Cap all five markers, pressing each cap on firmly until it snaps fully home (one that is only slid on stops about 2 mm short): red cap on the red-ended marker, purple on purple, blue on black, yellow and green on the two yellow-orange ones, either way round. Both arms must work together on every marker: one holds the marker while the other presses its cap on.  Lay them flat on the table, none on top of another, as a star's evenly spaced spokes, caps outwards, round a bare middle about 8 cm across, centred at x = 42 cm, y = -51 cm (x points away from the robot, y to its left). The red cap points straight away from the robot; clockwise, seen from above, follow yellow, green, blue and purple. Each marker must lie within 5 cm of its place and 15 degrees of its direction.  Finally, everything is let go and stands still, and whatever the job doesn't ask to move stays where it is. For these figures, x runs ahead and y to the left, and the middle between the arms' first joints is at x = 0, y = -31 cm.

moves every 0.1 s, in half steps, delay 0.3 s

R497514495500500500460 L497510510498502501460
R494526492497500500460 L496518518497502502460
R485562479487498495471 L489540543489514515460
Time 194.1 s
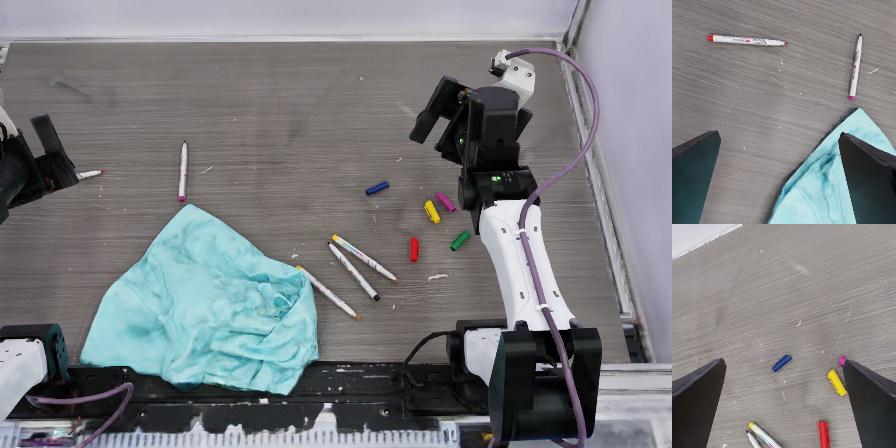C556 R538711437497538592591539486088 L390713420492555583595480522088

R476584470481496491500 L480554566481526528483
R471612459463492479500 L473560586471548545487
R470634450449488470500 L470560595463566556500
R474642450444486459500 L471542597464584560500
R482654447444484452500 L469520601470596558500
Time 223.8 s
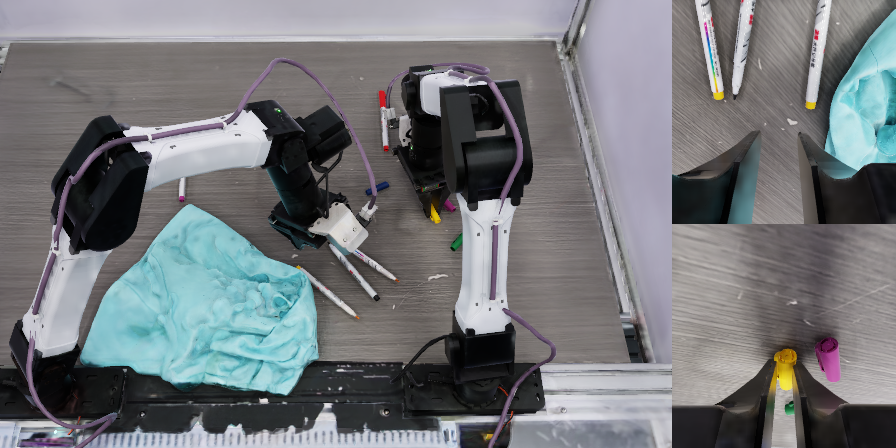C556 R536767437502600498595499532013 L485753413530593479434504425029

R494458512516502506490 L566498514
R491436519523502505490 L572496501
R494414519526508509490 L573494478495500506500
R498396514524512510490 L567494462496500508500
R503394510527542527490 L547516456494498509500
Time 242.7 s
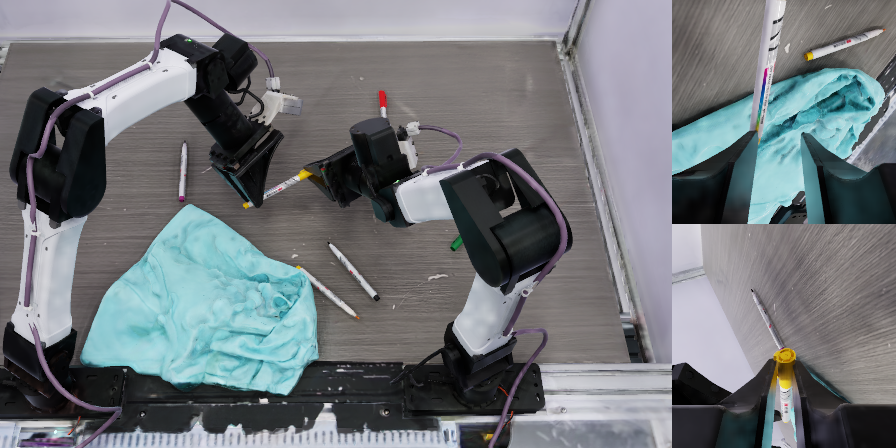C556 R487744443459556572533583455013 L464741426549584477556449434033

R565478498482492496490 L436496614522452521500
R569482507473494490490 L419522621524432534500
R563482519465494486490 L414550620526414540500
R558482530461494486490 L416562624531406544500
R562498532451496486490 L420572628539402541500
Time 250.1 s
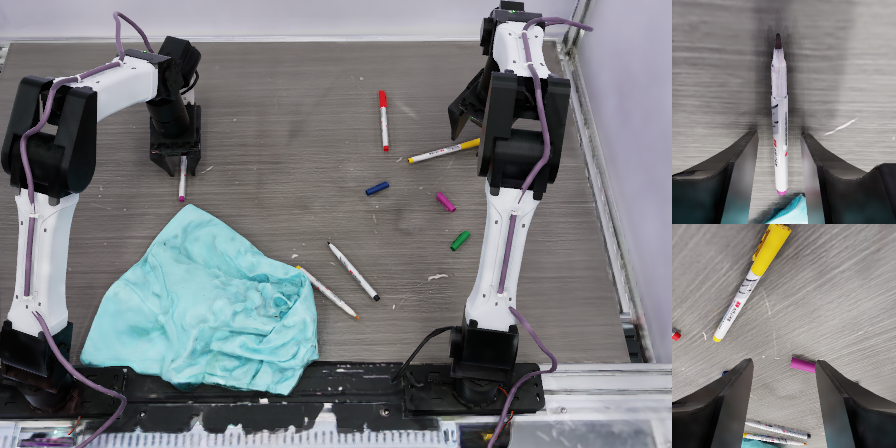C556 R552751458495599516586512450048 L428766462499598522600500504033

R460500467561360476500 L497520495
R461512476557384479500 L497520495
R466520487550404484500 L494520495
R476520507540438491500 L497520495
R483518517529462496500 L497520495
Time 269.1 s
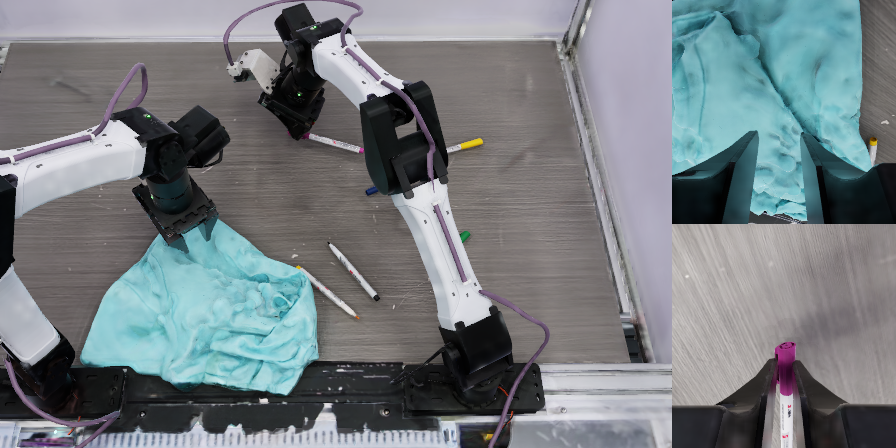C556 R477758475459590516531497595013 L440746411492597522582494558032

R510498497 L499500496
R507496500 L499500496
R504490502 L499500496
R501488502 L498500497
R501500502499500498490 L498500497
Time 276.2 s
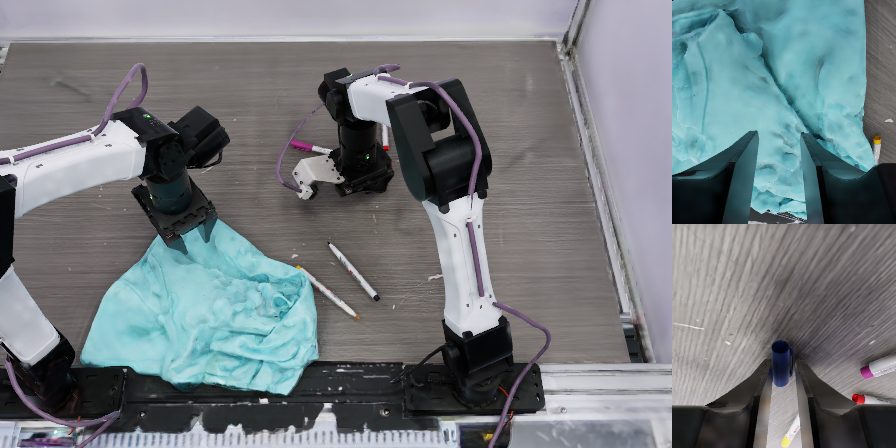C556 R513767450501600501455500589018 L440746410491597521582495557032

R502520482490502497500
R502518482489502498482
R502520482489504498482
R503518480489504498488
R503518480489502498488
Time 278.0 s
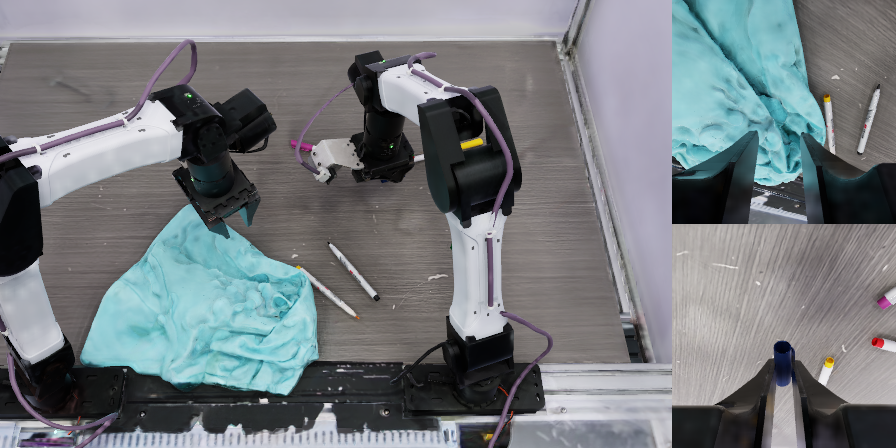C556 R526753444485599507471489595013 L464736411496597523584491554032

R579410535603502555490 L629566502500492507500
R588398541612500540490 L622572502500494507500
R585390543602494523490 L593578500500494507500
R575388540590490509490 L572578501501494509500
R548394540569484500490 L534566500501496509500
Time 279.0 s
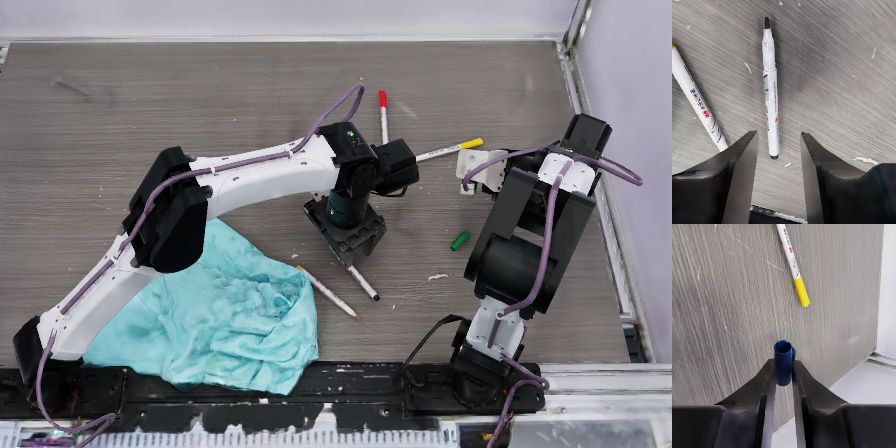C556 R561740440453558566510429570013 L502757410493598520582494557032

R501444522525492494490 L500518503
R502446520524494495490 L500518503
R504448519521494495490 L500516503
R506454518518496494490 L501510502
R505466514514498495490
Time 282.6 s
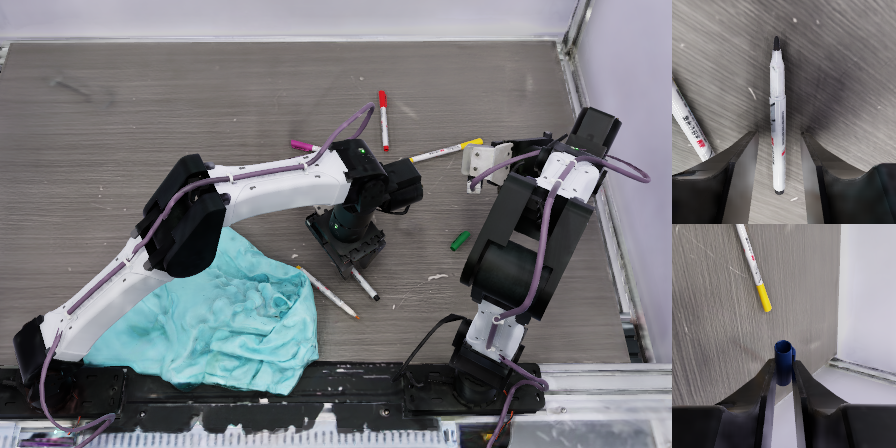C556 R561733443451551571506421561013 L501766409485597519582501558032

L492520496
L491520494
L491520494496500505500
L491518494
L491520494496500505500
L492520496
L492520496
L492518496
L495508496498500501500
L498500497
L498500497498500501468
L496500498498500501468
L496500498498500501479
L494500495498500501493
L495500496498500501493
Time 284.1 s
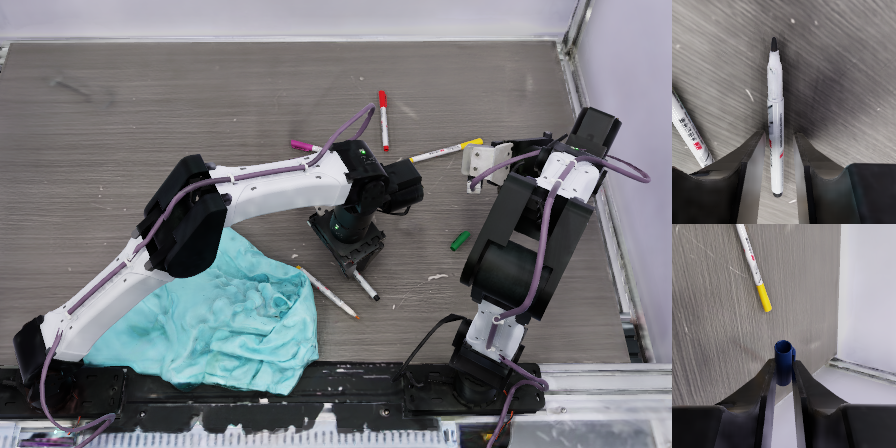C556 R561733443451551571506421561013 L501766410486597520582500558009

L495500496498500501493
L499480498500500497493
L503460500503500493493
L508430501505500487493
L512402504508500480493
R486500500 L504382509505506479493
R473502500500498497490 L499364516502512482493
R435506502499496491490 L475368527483548480493
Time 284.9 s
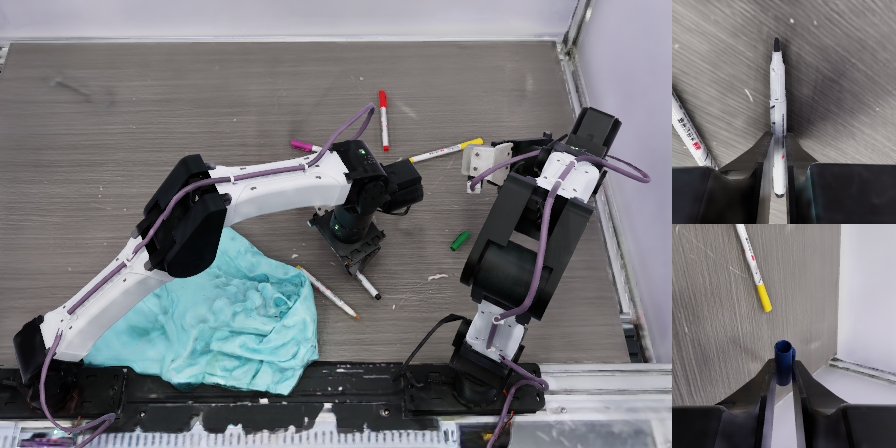C556 R561733443451551571506421561013 L501766410486597520581500558009

R406506506498492487490 L452382536465582478493
R378510511497490478490 L430402550456612470493
R371512516496490471490 L422410556457628457493
R371516523502494464490 L426416545469640439493
R377518527508498460490 L435420529479648426493
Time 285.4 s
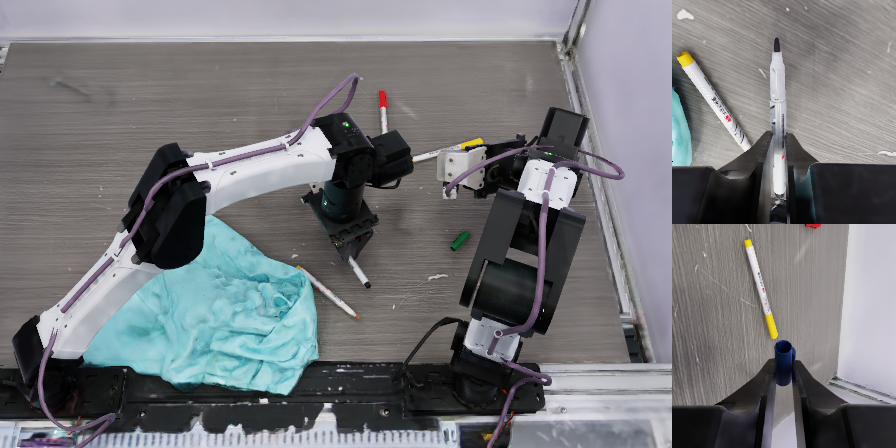C556 R545734443447554565497422562013 L495755413494599508593503536009

R379518527520502466490 L439424529495646413493
R378516533529504472490 L448424544510640400493
R381514533534508483490 L448426554521618402493
R378504535540510494490 L450426560529598406493
R394488531538514502490 L471428552530570425493
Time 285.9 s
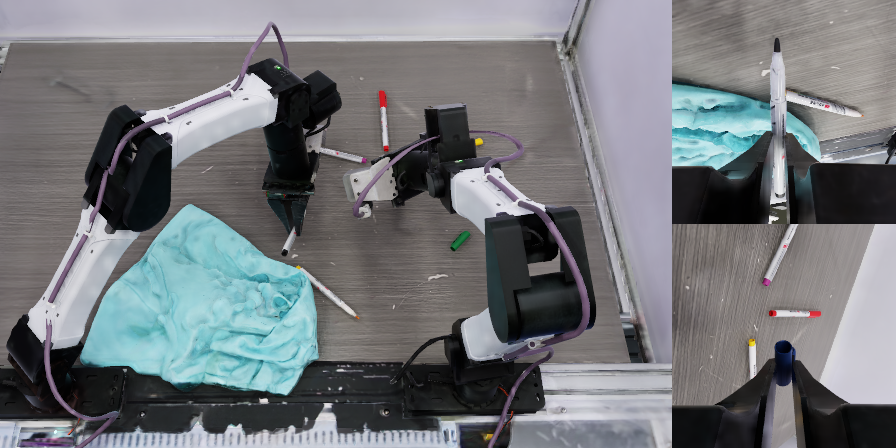C556 R512739442448563557470424557013 L477751419518596478592475468009

R407476525535516507490 L487432541527550441493
R439466521527518510490 L505438528521532458493
R464466518521518509490 L514444520517520466493
R488468521516516508490 L518444514515512472493
R496474522512514506490 L516446513513508476493
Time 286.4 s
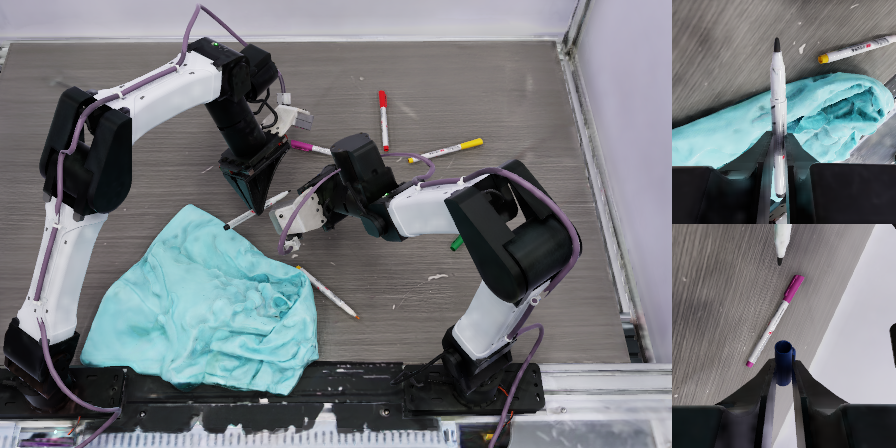C556 R487745440448558563464418545013 L466747426538588471561453437009

R501478522510510503490 L515446514513504476493
R500480520508508504490 L515446514511504477493
R500482520508508504490 L513450515510502480493
R498482518508506504490 L510462515510500486493
R497482517507506503490 L508480511506500491493
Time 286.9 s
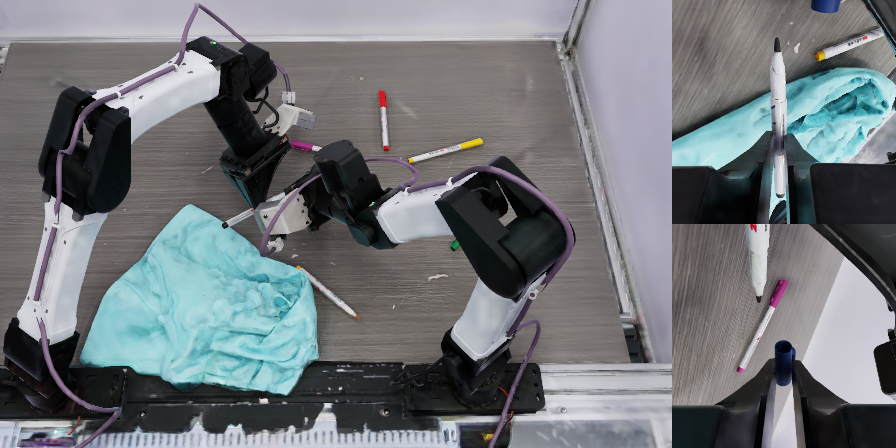C556 R486743441450555567468416544013 L467745426542586471555450433009

R496482515507504503490 L509494509
R495482511507502503490 L505502507
R494484509 L503504505
R498492504 L500506503
R498496501 L498506501
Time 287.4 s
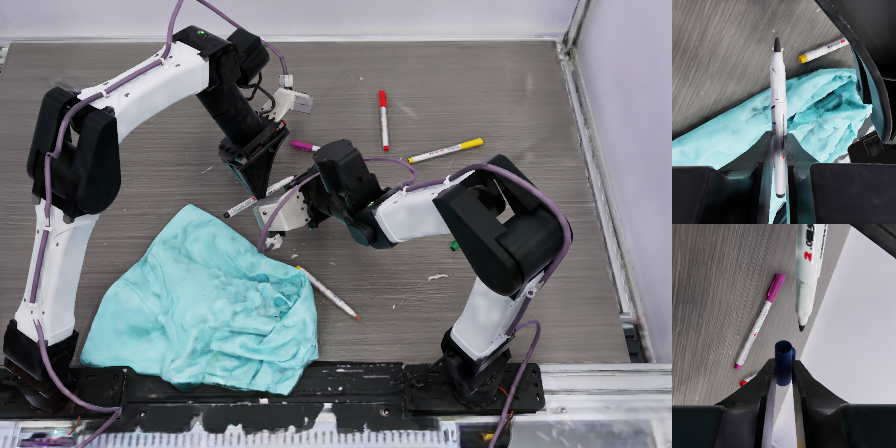C556 R487742443452553570470415543013 L468740428548584474551449431009

L498506501
L498506501
L499506498
L499508498
L496508498
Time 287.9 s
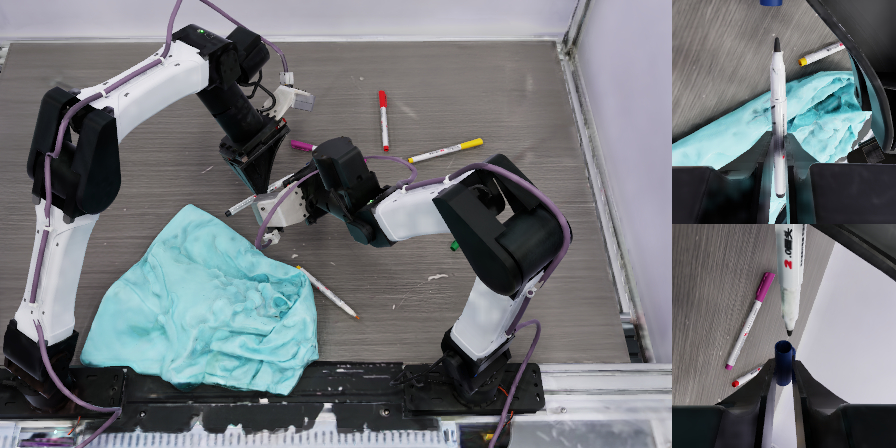C556 R486741444452551571471414542013 L468739428549584475551449430009

L496508498
R495502496499498498490 L496512498
R490502493499496498490 L496516498
R486502490499494498490 L496514498
R484502487499492498490 L496514498
R481504484499492498490 L496514498
R478504483499492498490 L496514498
R485504486499494498490 L496514498496500505493
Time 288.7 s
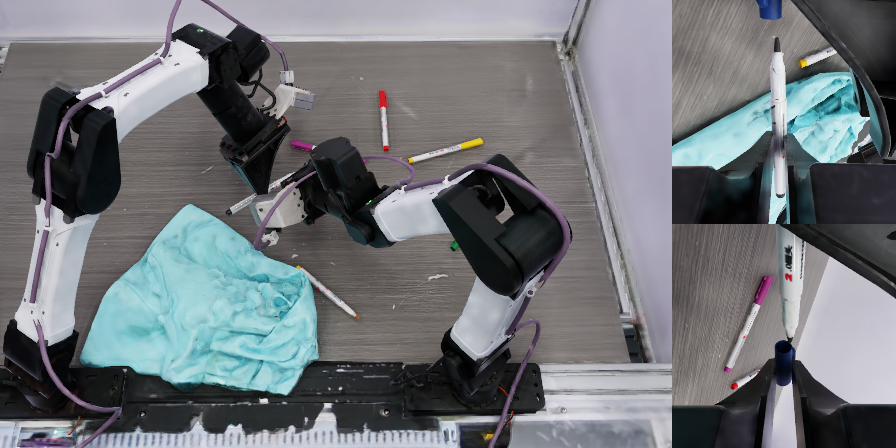C556 R485740443450551570470414541013 L469739429549584475551450430009

R489504491 L496514498
R489504491497494500490 L497514500
R493504493 L499508498
R494502495 L499504498
R494502495 L499504498
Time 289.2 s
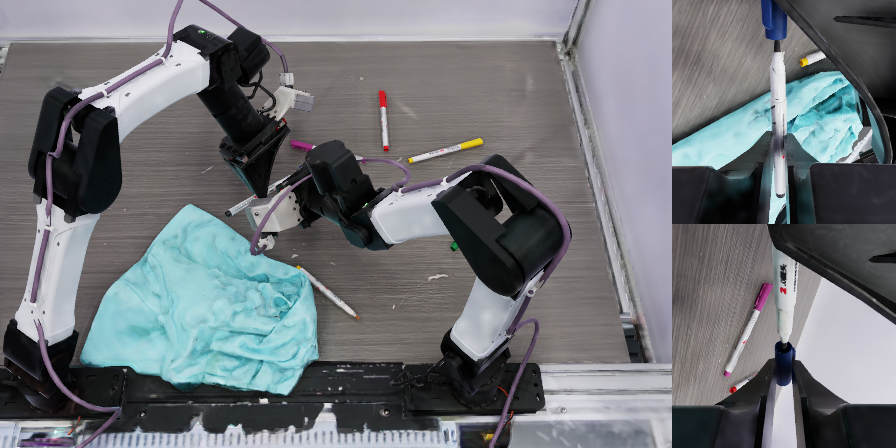C556 R483741442450551570469414541013 L468741428548584474551449431009

R494502495
R494502495
R495502496
R495502496
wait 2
R504500502
R504500502
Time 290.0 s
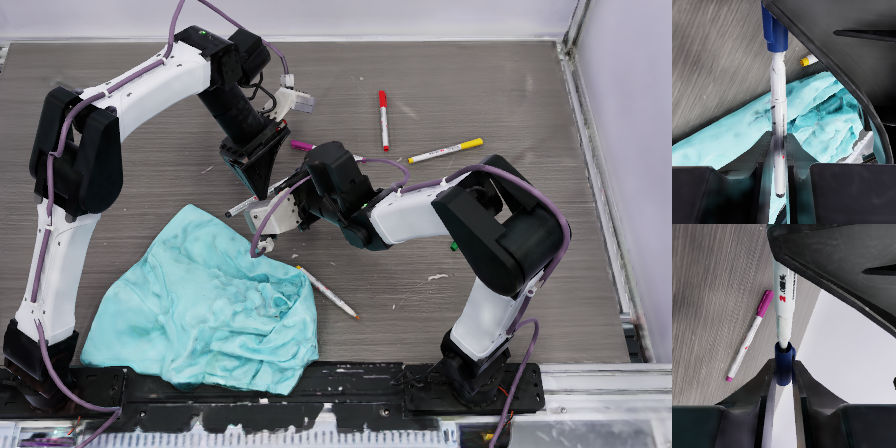C556 R482741441448552568469414541013 L468741428548584474551449431009

R504500502
R504498502
R504498502
R504498502
R504498502
hold
R491498494
R480498485500504500490
R469498478
R464498474
R442496463497490507490 L524492527512500486493
R416494447495474513490 L551484554527502473493
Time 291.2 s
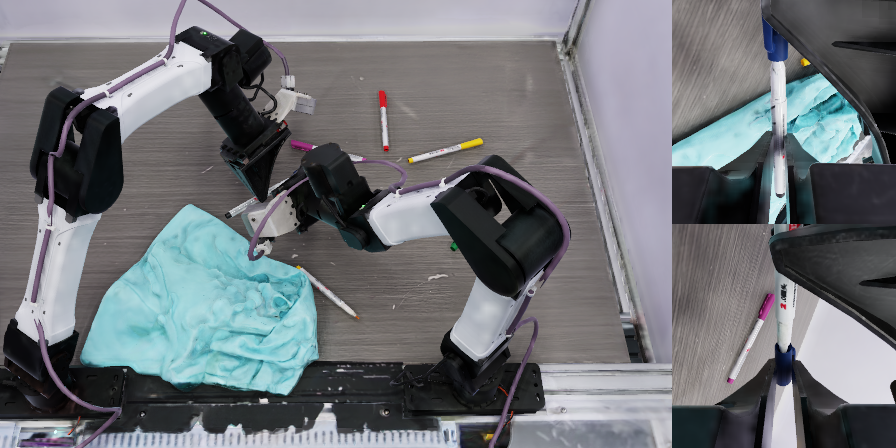C556 R480741439448552568468415541013 L468741428547584474551449431009

R403490436491460519490 L572472577539502462493
R380486418489446525490 L597458602552504448493
R383486421489446525490 L596458601552502448493
R387486424489446525490 L594458600550502450493
R387486424489446525490 L594458600550502450493
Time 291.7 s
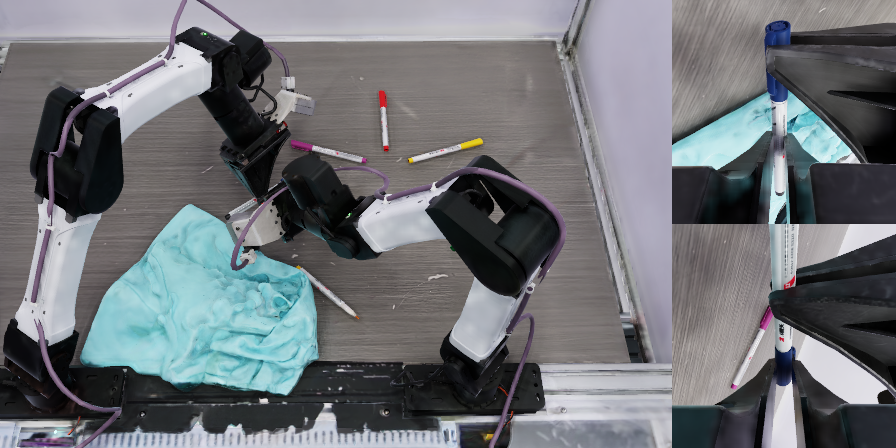C556 R476741436449552568468415541013 L468741428547584473551449431009

R388482425489446525490 L595456602550502450493
R439488462496472515490 L553474561529500472493
R493496500501498504490 L510492517507498493493
R516496516502502503490 L503494510503498498493
R538496532503506500490 L497496502500498500493
R534496527 L498496504
R528496522 L498496501
R522498514 L495494496
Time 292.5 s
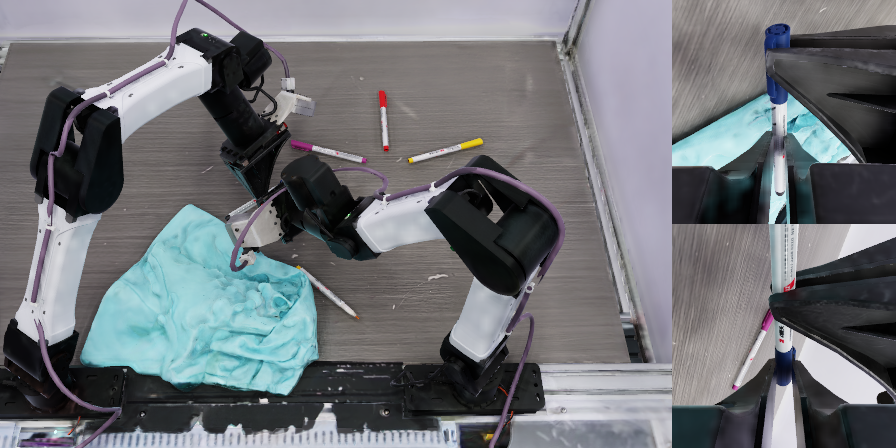C556 R476741436448553567467415541013 L468742428547584474552449431009

R520498510501506502490 L493494493
R520498510501506502490 L493494493
R520498510501506502490 L493494493
R519498509501506502490 L493494493
R519496509501508502490 L493494493
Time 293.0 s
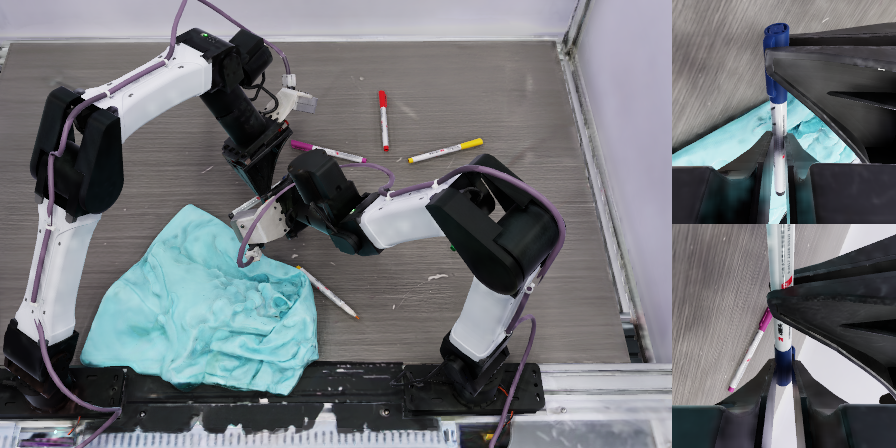C556 R477741437447553566467415541013 L469742429548584476551450430009

R517496507503508500490 L493494493
R516498506503508500490 L493494493
R516498506503508500490 L491496491
R513500505503506500490 L491498491
R512504504500506500490 L491500491
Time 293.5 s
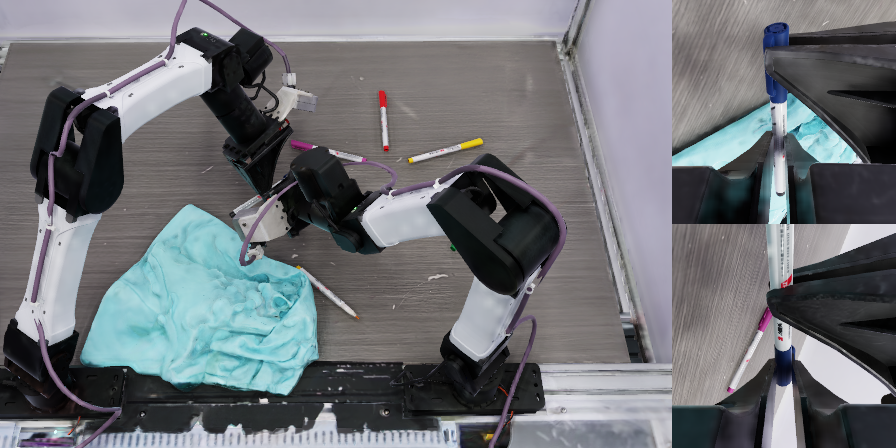C556 R477741438446552566467415541013 L470741430549584476551450430009

R513504505500506500490 L491500491
R511504505499506498490 L490502493
R511504505499506498490 L491500491
R510504503499506498490 L490502490
R511504505499506498490 L491502491
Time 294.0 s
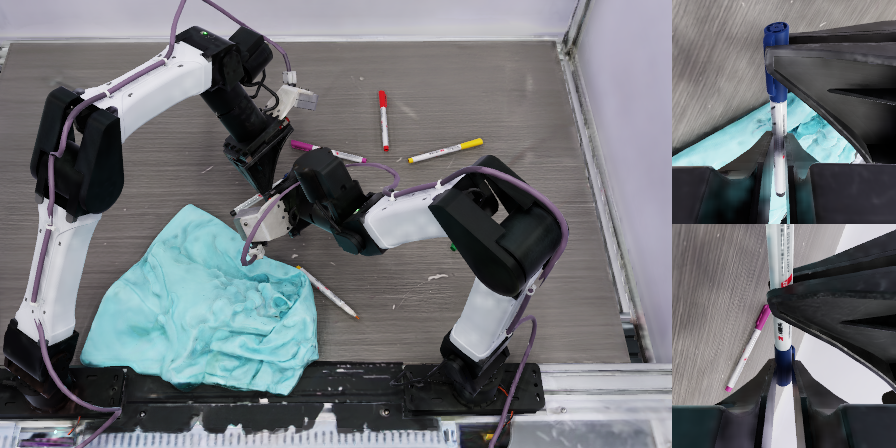C556 R478740438446551567468414540013 L470741430549584476551450430009

R510504503499506498490 L491502491
R510504503 L491502491
R510504503 L491500491
R510504503 L491502491
R510504503 L491502491
R510504503 L491502491
R500504497 L491502491496500505525
R491504491 L491502491496500505525
R491504491 L488494494496500505522
R467506477497488500490 L508486519505500494500
R461510459494480502490 L519474533514500488500
R465514447492476503490 L520462542516500484500
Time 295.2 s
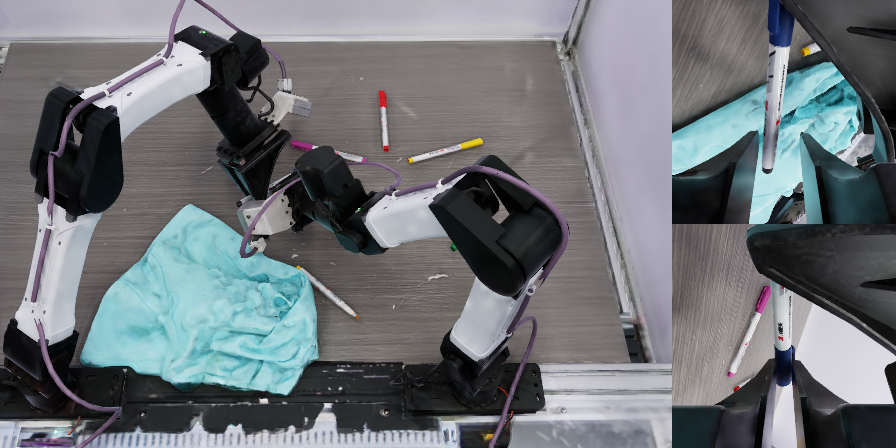C556 R483740441455550574472413542013 L465741425543585469555449434033

R473520438470492516490 L488454545515504487500
R478522435450508530490 L455450547514506492500
R477526440428532547490 L427474532509510496500
R473528445412548555490 L414498517504512499500
R469526453404564561490 L435510509508514497500
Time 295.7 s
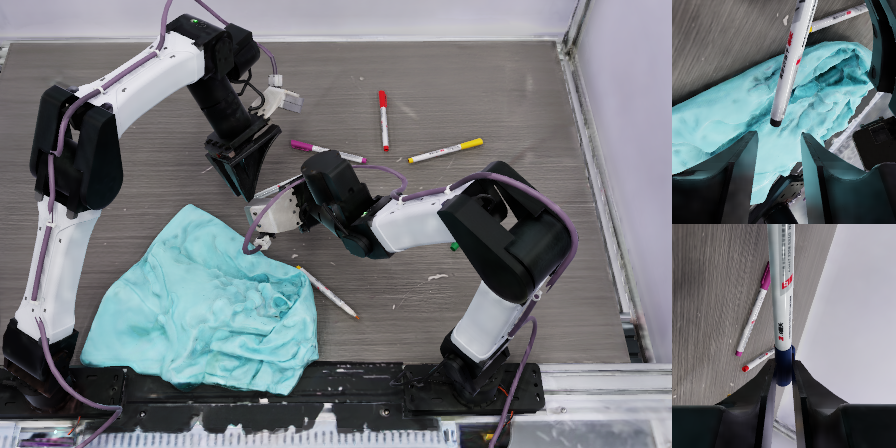C556 R488740438460552576480415548013 L459736428541585468555448434033

R476534453399574562490 L459504507513512494500
R481552445397580559490 L493492517519510489500
R481564435394584558490 L512484524524506485500
R476562431399590558490 L523480528526504484500
R471552432403594557490 L525480529526502484500
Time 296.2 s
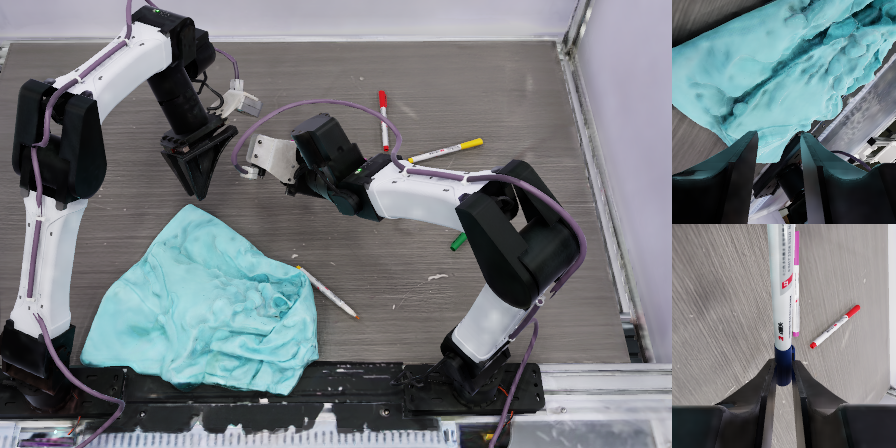C556 R492738440474567569540443571013 L442738426534584458556446437033

R467544433408600553490 L525480529526500484500
R465540434411604551490 L525480529526500484500
R465540434416610548490 L525484529524500485500
R465538434420612542490 L524492527521500488500
R464540435423614537490 L523504523513500491500
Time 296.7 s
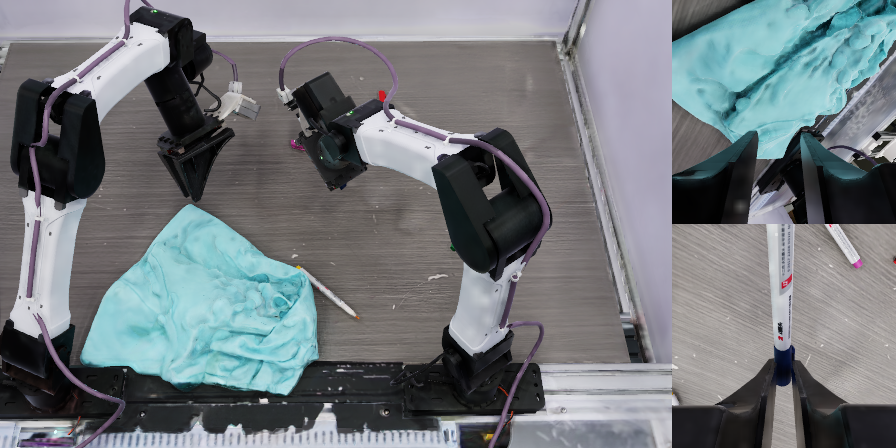C556 R497745439490587549592490537013 L442737427535585460554447435033

R460540437427616532490 L520512518507500493500
R460550440436598528490 L514512512
R460560440445580522490 L509510506
R455554444457548519490 L506508501
R452548446466522517490 L502508496
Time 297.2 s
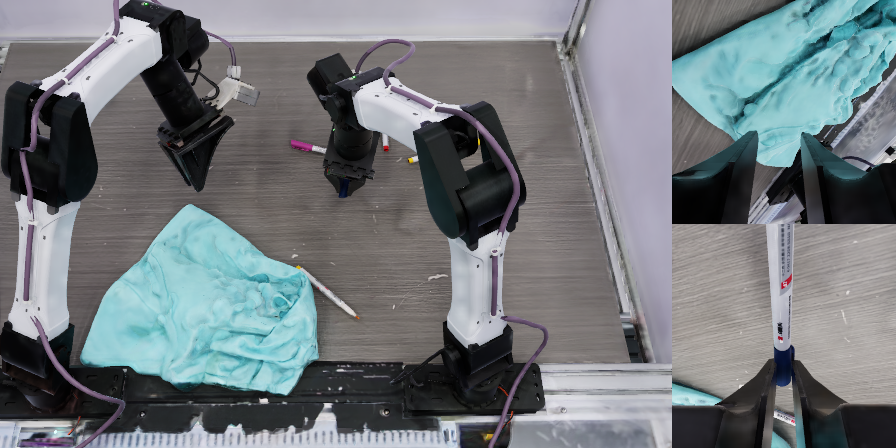C556 R501752438502597524592508461013 L444734430539586468552450430033

R449534446471502518490 L500506497
R452526446474492516490 L499506496
R452522446474488516490 L499506496
R455520446475486513490 L500506497
R455520446475484513490 L499506498
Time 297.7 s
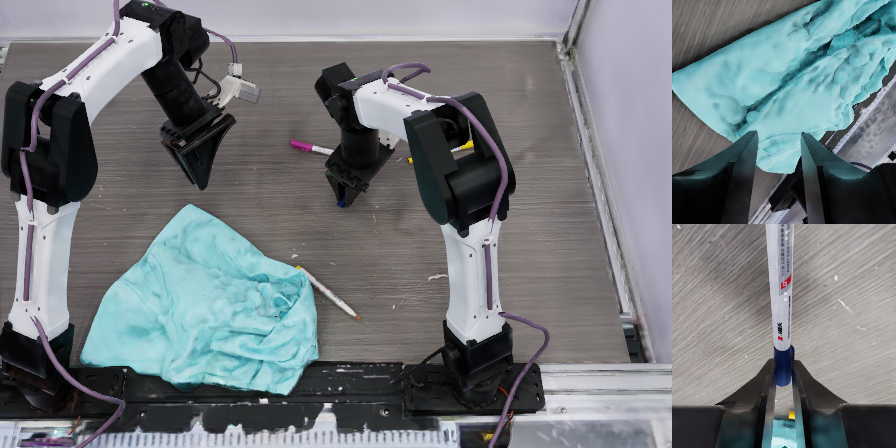C556 R501757437504599517578508437013 L445735430540586468551450430033

R456520445475484513490 L499506498
R458516449476484512490
R465508454481486511490
R473500465485490510490
R484496482491494509490
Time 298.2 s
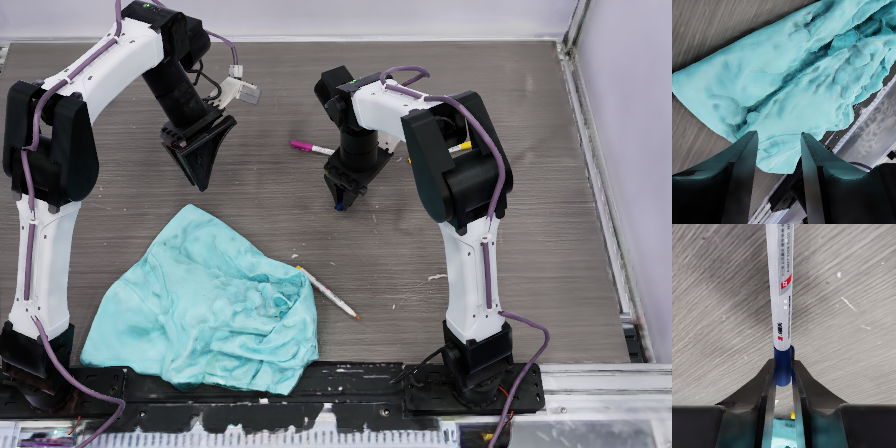C556 R499760435502599512578506438013 L445736430540586467551450431033

R493496490495498506490
hold
hold
R503498505
R505500507
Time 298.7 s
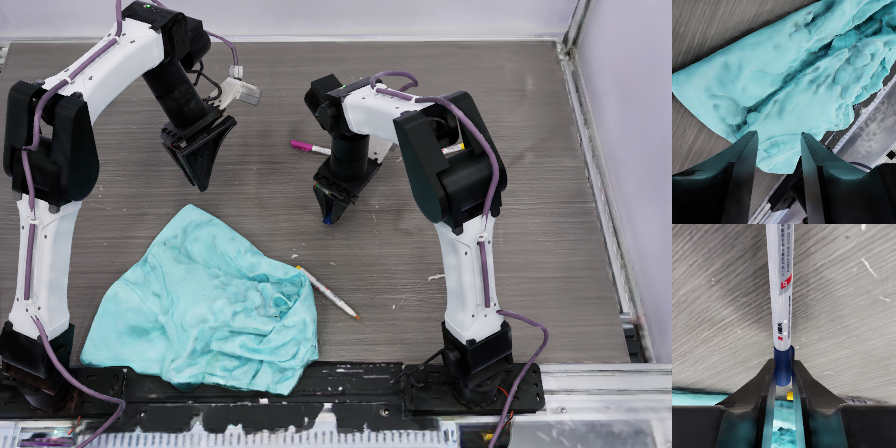C556 R495760430496600505581506441013 L445736430540586467551450431033

R505500507
R505498507
R503500505
hold
hold
hold
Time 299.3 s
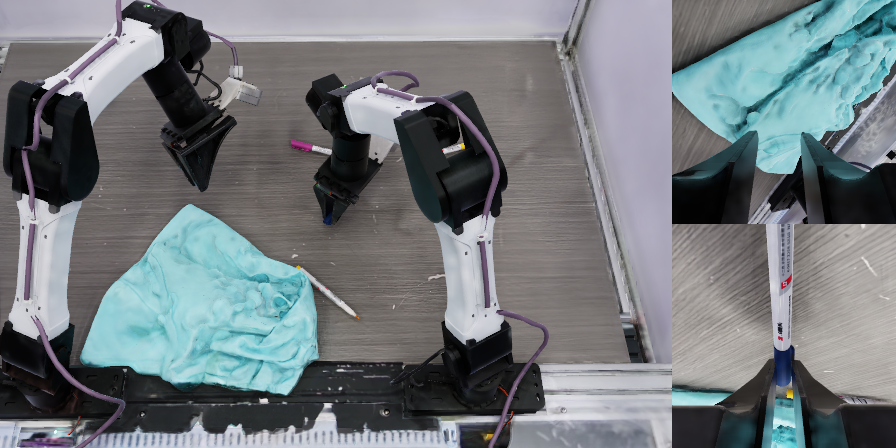C556 R495760430496600505581506441013 L445736430540586467551450431033

R502510499498500497490
R503520498495500496490
R505532494491500494490
R507542493490500493490
R507536493490500493490
R505528494494500495490
R505520497495500496490
R503514500
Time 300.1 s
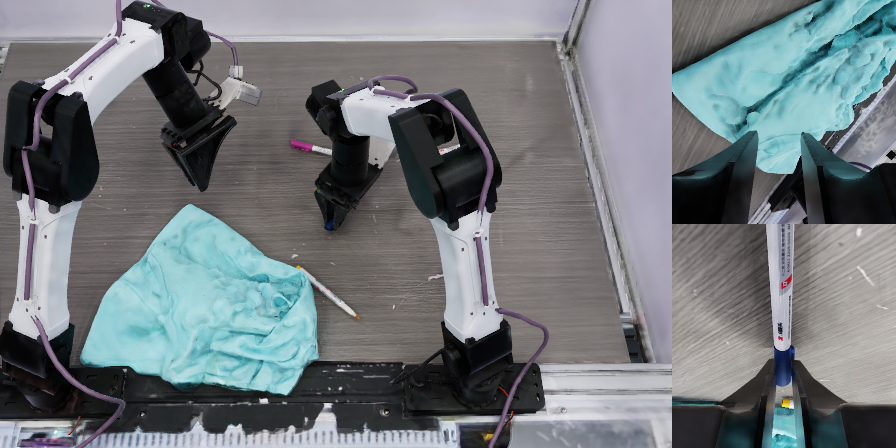C556 R496765429499600500581501441013 L445736430540586467551450431033

R503514500498500497518
R503514500498500497518
R503512500498500497516
R501506502
R501504504
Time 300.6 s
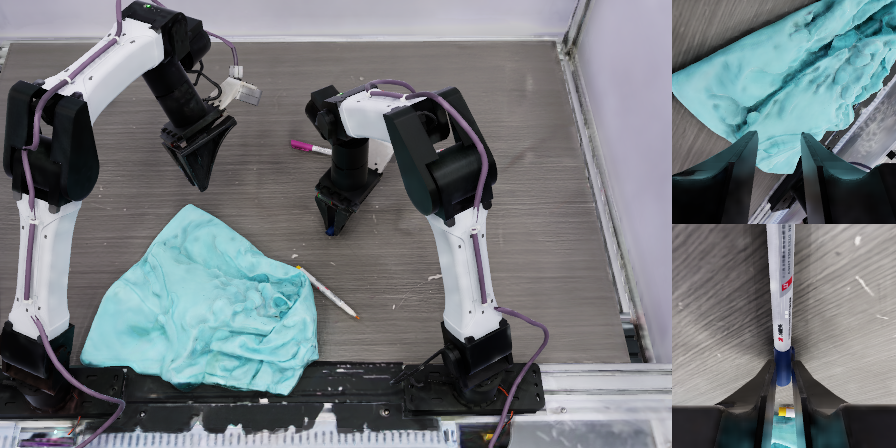C556 R496767428500600498581499441028 L445736430540586467551450431033

R500504503
R501504504
R499490508506500501500
R496476512510500503500
R493452517516500506500 L513504491
R490428524523500511500 L526508484503504500500
R503410522523500511518 L561518462508520501500
R520400518521500509518 L593520448520536500500
R580410505515504504514 L624520436535562497500
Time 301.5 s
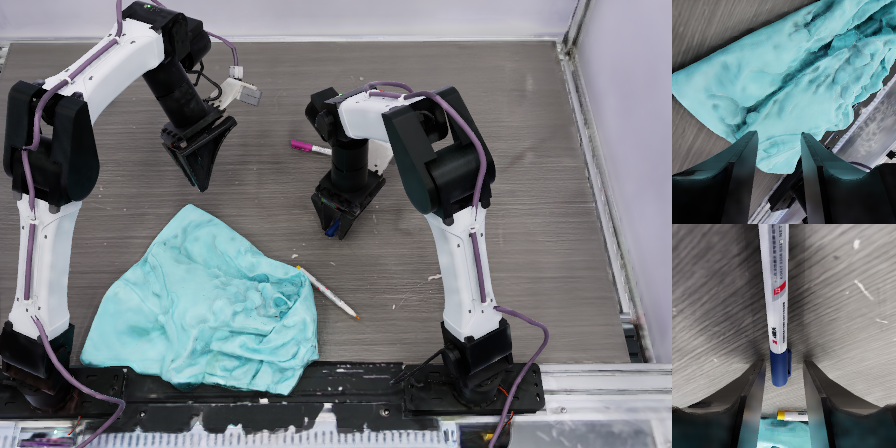C556 R496766428500600499581500441030 L445737429539585466551449431033

R632426492510506500500 L639518433547582496500
R674452479507508495500 L640514442556598492500
R692474466503508493500 L636512453561608489500
R681498464501502492500 L633518466564616486500
R670514467503498493500 L628532470562620488500
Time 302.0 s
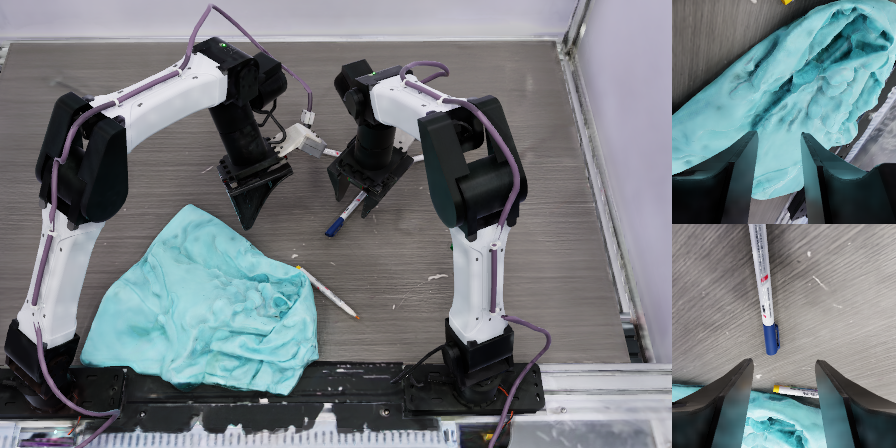C556 R512752432497600509576508436047 L468742412524590464519459411033

R641530473504494495500 L616554466562620488500
R614538485507492495500 L610564466561618486500
R565536498510488497500 L568570481547586486500
R532532507510488497500 L532578497535556490500
R509522509509488499500 L506562515521530492500
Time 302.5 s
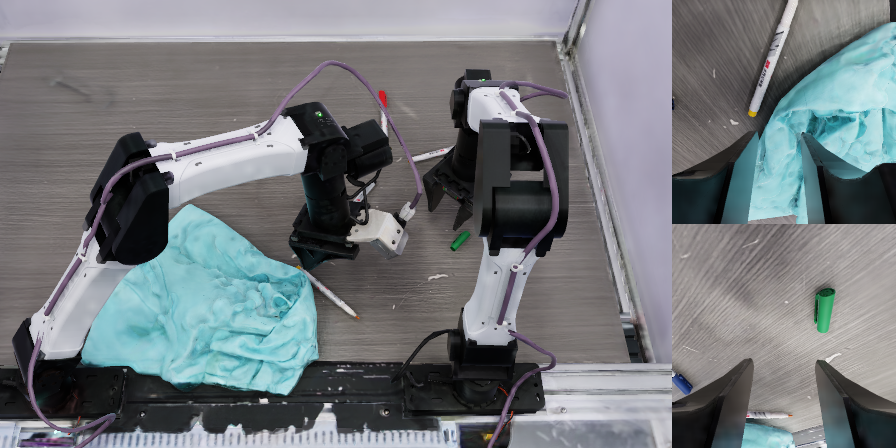C556 R546756424501600504570503429047 L492748397513597482448491415033

R500514507507492500500 L502530533518512487500
R499508506506496501500 L517494534516506484500
R498504504 L518478532514504485500
R498504501 L516470530512502486500
R497504500 L513470525509502489500
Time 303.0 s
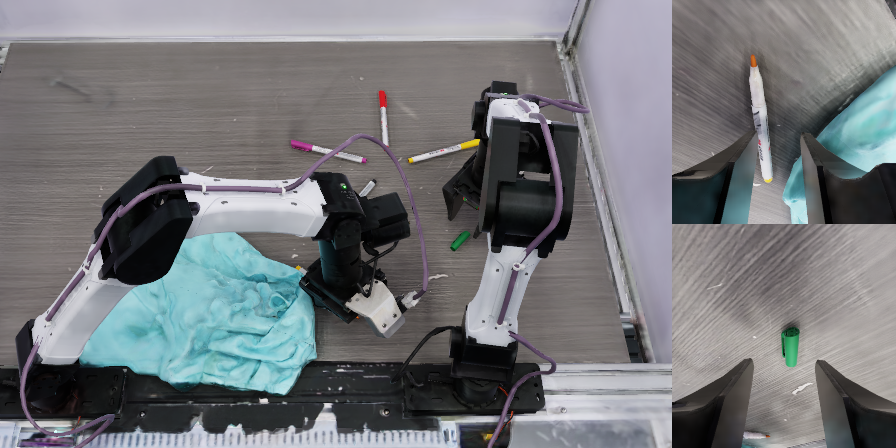C556 R550759425502600508573504432047 L492763392508599488429497430033

L510470525509500489500
L507470524509500491500
R498496504 L506472523509500491500
R498496504 L504480517505500494500
R498496501 L501494509
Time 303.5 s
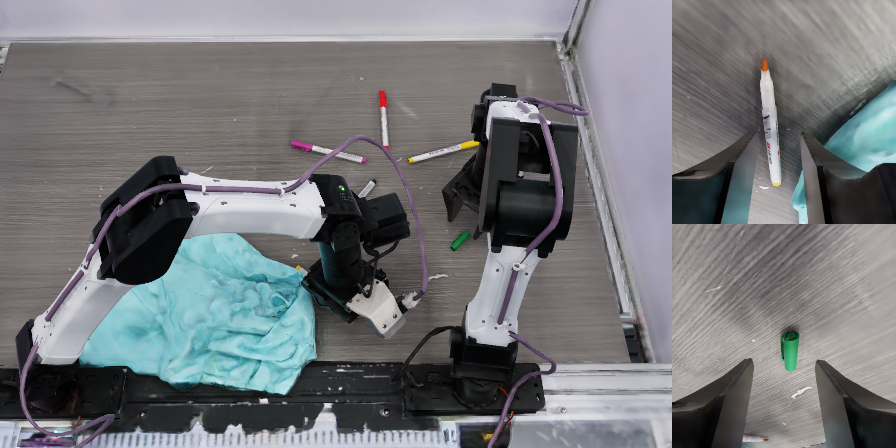C556 R550760425502600508574504433047 L494762393511599490428501431033

R498496501
R498496501 L498508497
R498496501 L498508497
R497496500 L498506497
R498496501 L498506497
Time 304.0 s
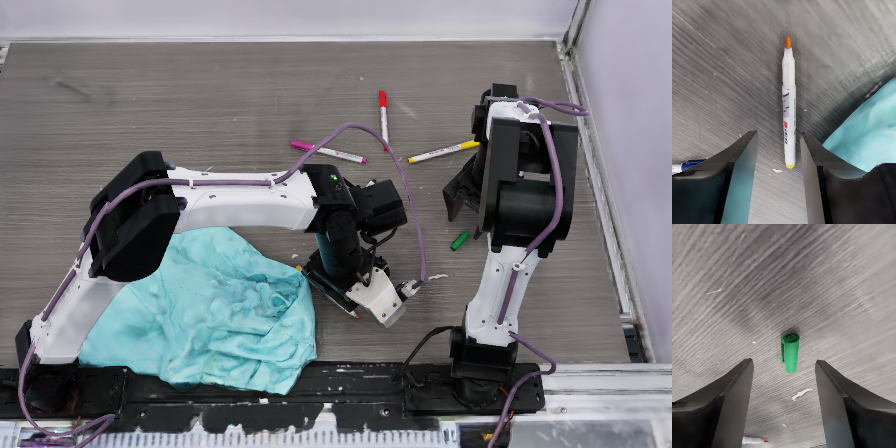C556 R550760425502600509574505433047 L495759396515599493428506431033

L499506498
L500504497
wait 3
R497510495494498499488 L503514500498496504500
R493522490490498500488 L504526502497494507500
R491534484484498502491 L501538502497492510500
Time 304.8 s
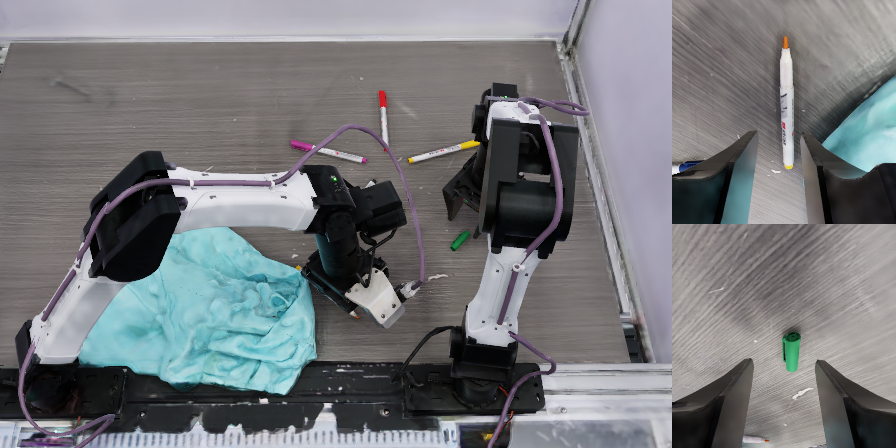C556 R550760425502600509574505433047 L494759396514599493428505431033

R490546480480500502500 L497550500495494511500
R492548479478500503500 L492546499495494511500
R493540480481500501500 L494536499497494510500
R494530485486500500500 L494532499497494510500
R494526485488500501500 L494534499497496510500
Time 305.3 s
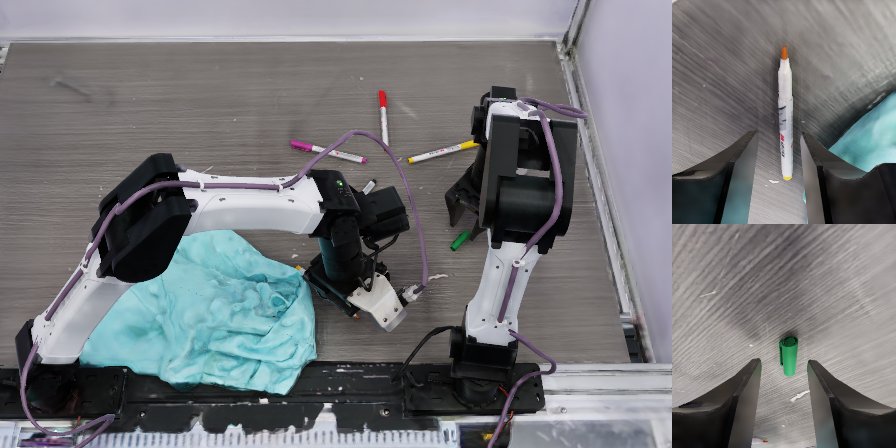C556 R550764424501600504574502433036 L494764396511599491428502430033

R495526486488500501500 L494530499496496508500
R495524486488500501500 L496524501497496507500
R494522487488500501481 L497522500497496507500
R495520489491500501481 L496522501497496507500
R496516491493500500486 L497522500497496507500
